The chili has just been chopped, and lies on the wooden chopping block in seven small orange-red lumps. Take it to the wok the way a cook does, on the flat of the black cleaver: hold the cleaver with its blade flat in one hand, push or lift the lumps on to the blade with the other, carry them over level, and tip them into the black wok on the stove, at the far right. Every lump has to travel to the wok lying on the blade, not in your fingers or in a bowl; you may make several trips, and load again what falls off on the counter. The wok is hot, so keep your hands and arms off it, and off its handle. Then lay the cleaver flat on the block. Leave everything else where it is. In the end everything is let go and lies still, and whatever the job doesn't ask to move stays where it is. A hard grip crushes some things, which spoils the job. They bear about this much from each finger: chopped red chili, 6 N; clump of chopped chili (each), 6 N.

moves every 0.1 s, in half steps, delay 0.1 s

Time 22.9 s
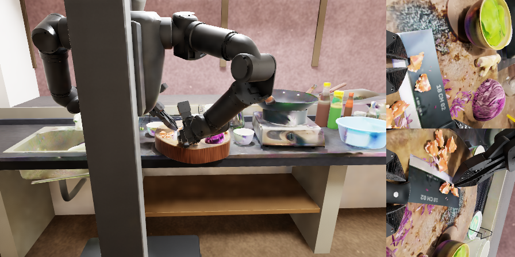C519 R499607535489546588595480523034e546516433 L486607568570570483477500403010e379559520

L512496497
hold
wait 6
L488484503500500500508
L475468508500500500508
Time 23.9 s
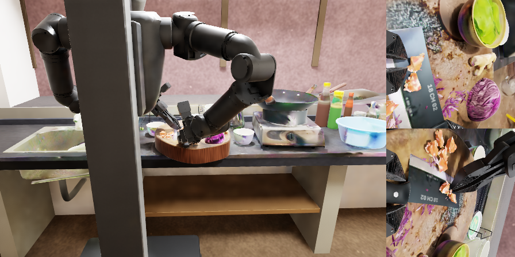C519 R499607535489546588595480523034e546516433 L488606567570570483476500403010e380559521

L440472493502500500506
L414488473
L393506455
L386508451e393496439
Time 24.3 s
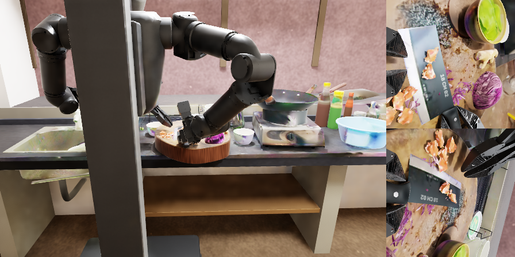C519 R499607535489546588595480523034e546516433 L476602564570570484476501403016e370559517

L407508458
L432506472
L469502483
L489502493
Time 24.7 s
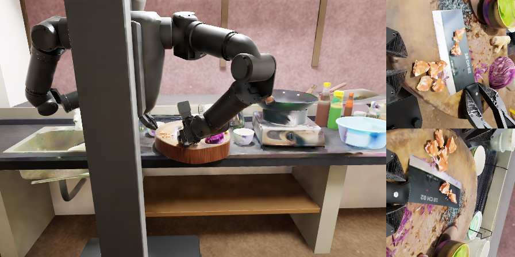C519 R499607535489546588595480523034e546516433 L459603557569570484476500403016e355558508

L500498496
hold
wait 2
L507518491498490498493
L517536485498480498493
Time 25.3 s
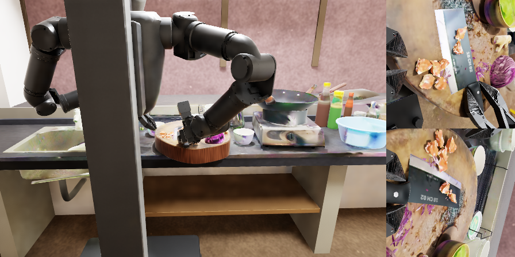C519 R499607535489546588595480523034e546516433 L459604557570570485478501402016e354558507

L536532477498486500495
L554514478498494498500
L563502485
L561502487
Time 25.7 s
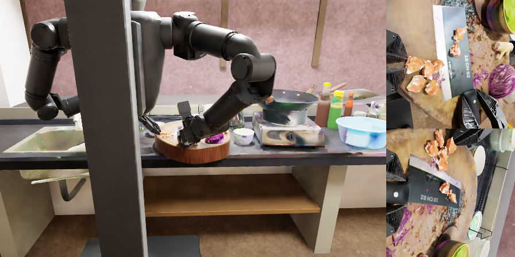C519 R499607535489546588595480523034e546516433 L466608554572569491487500401011e359561503

L563498489
L565498489
L559496491
L557490491
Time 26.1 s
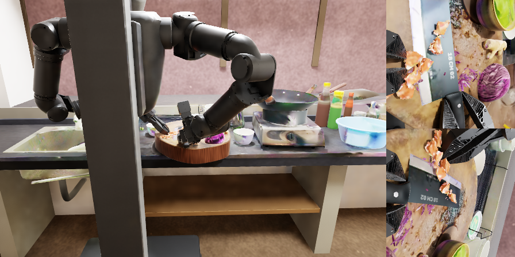C519 R499607535489546588595480523034e546516433 L478609552572569491487500401011e368563505

L530494496
L510498499
hold
hold
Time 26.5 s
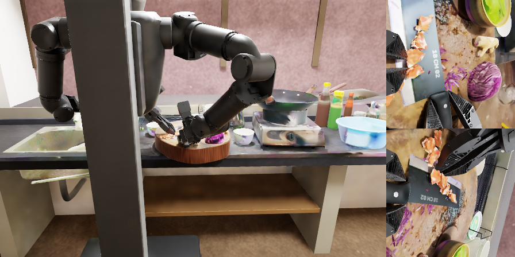C519 R499607535489546588595480523034e546516433 L484608551572569490486500401011e372564506

hold
L484482503502498502507
L466462503502498504507
L423470488502492502506
L386488473502484500500
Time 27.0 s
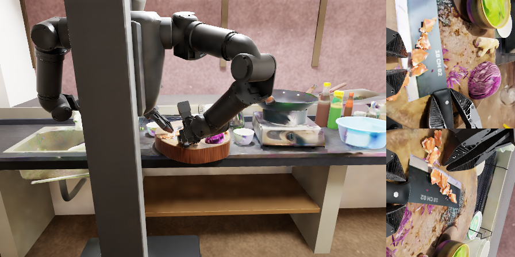C519 R498607535489546588595480523034e546516433 L479603551571570492488500401016e368563505

L389506463498484502500
L412504469498488500500
L455500484500494500500
L485502493
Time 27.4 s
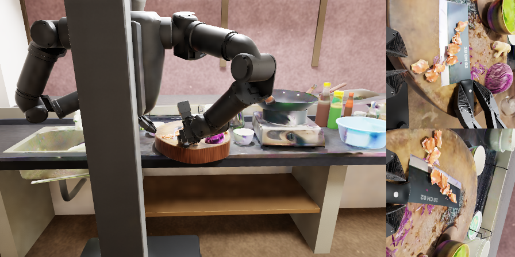C519 R498607535489546588595480523034e546516433 L459603546571570499498501400017e353561492

hold
hold
hold
L511516493498494498492
L521534488498488498492
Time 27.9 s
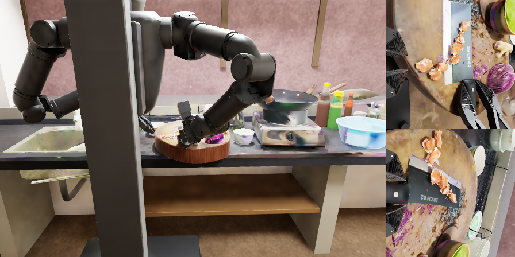C519 R498607535489546588595480523034e546516433 L459604546571570500499501400016e353561490

L539532489496490498494
L555520494
L562506505
L561500511
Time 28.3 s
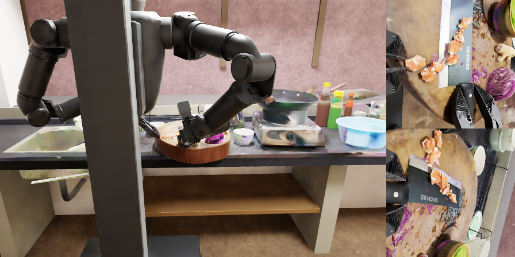C519 R498607535489546588595480523034e546516433 L467609544572569503505499400010e359564488

L561498513
L561498513
L557496511
L553492508
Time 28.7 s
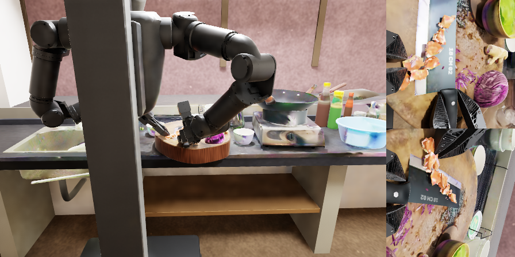C519 R499607535489546588595480522034e546516433 L479609547572569503505499400010e369566493

L530494506
L512496503
hold
hold
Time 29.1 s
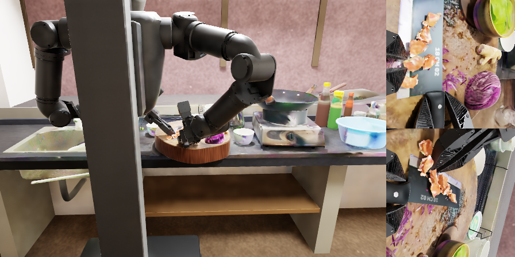C519 R499607535489546588595480523034e546516433 L484608548572569503504499400010e374567496

hold
L488482499502498500508
L474464496502500502508
L444472469502512500506
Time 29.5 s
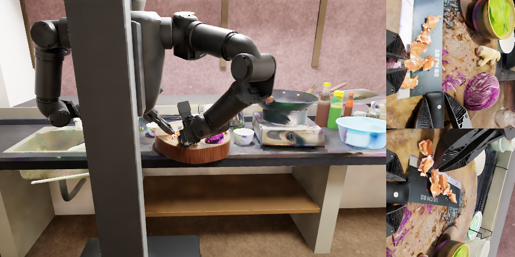C519 R499607535489546588595480523034e546516433 L482606548572570503505500400013e372566496

L418486451502522500500
L416504451500520502500
L437504465500516500500
L466504479500510500500
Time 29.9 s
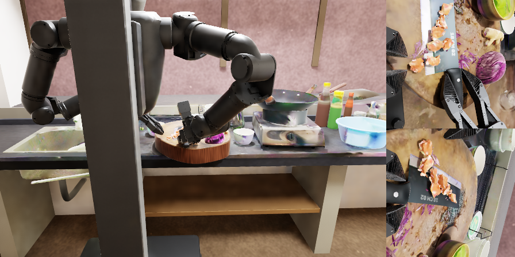C519 R499607535489546588595480523034e546516433 L469603539572569495492501400017e359563494

L486502495
hold
hold
hold
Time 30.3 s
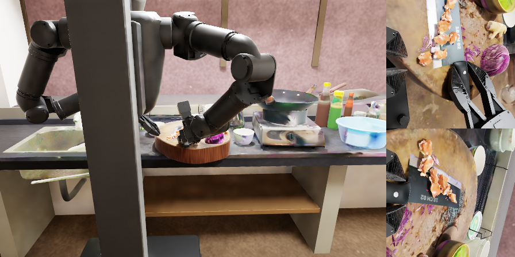C519 R499607535489546588595480523034e546516433 L466603538572570493489501401017e355562492

L510514501498498500493
L522530504498496500493
L540530505498498500494
L550522506
L557508511
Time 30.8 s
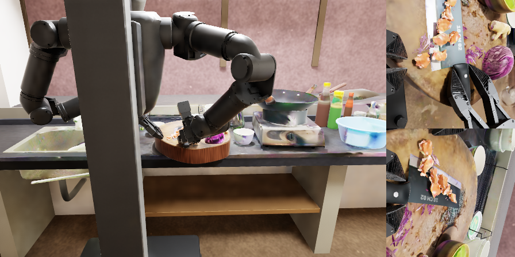C519 R499607535489546588595480523034e546516433 L471608539572570493491500400011e359563493

L559502513
L555496513
L549492510
L528494506
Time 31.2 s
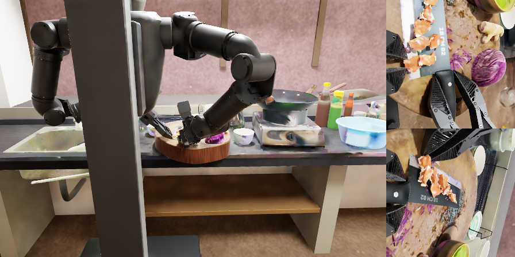C519 R499607535489546588595480523034e546516433 L482608541572569493491500400010e369565497

L510498503
hold
hold
L490482501500498500508
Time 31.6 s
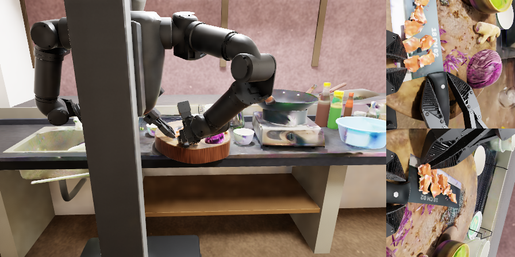C519 R499607535489546588595480523034e546516433 L484608541572569493491500400010e371566499

L478464500500498500508
L452458520502494500506
L428462542502490502500
L409466559500486502500
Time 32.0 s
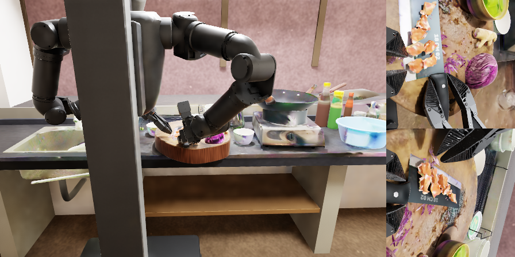C519 R499607535489546588595480523034e546516433 L478602543571570495494500400017e367565499

L402464564500486502500
L419474554502488502500
L443480539502490502500
L473490516
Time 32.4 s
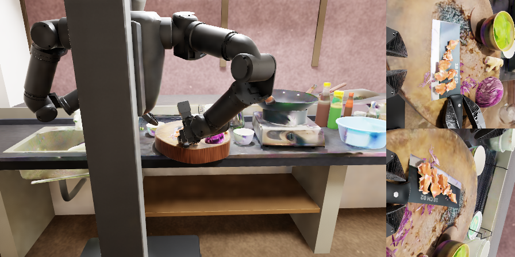C519 R499607535489546588595480523034e546516433 L461596555571571502502500400017e358562499

L492496505
hold
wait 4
R500486502502500502490
R500472504502500506490
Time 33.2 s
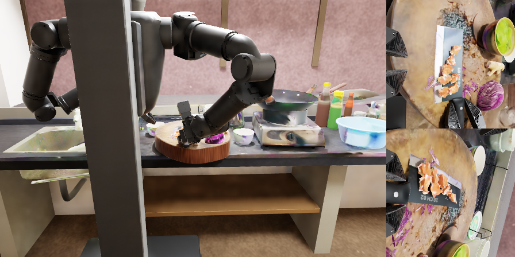C519 R498607535489546588595480523034e546515433 L459595556570571503504500400017e357561499

R503446512505500514490
R507428519509500517490
R514428521507500515490
R518432522505502512490
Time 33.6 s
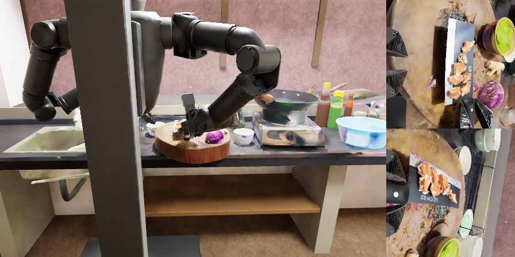C519 R499597537484543589597489522034e550509434 L459595556570571503504500400017e357561499

R535426535507504511490
R549420544505506508490
R568420556504508502490
R577420562504510500490
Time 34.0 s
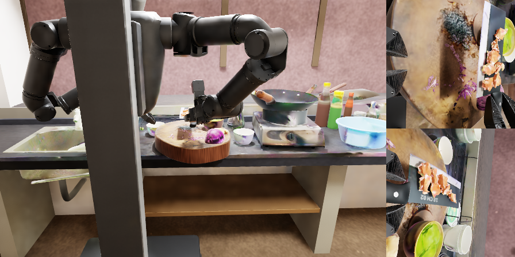C519 R508584544485540590598496518034e555499437 L459595556570571503504500400017e357561499

R583422565504510498490
R583420565502510498490
R585420565502510498490
R583418565504510498490
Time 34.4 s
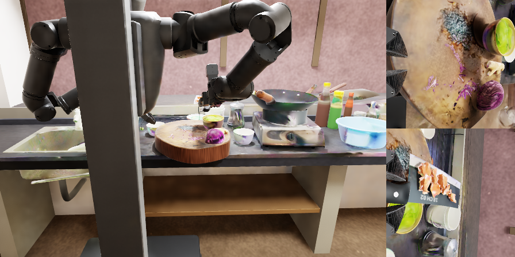C519 R525570556492540591599496510034e557487439 L459595556570571503504500400017e357561499

R585420565504510496490
R583418565504510496490e503460512
R589422563504508496490e507466517
R593430560502506496490
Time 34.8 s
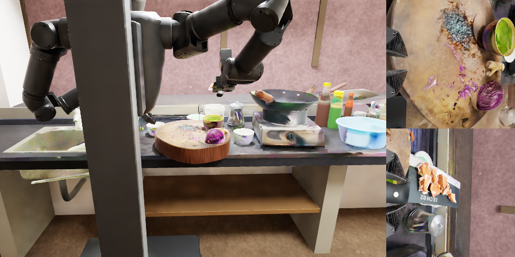C519 R542555569499540592600497503034e557479441 L459595556570571503504500400017e357561499

R610442555502508496490
R614450551504506496490
R621464542504504496490
R623472538
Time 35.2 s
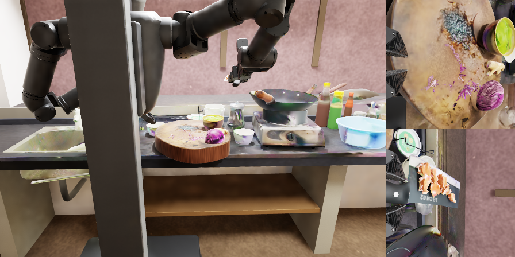C519 R563547578503540592600496499034e559476445 L459595556570571503504500400017e357561499

R628484530
R630488529
R633496523
R631500521
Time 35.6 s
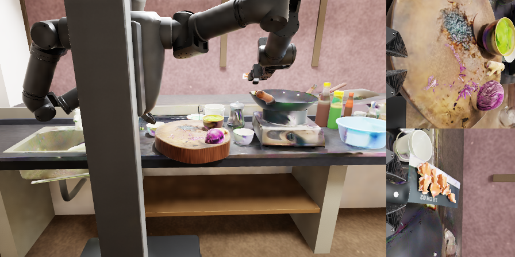C519 R588546584503540592600496499034e564479451 L459595556570571503504500400017e357561499

R629508515502500498490
R629514513
R630522507502500498490
R628526504502498498490
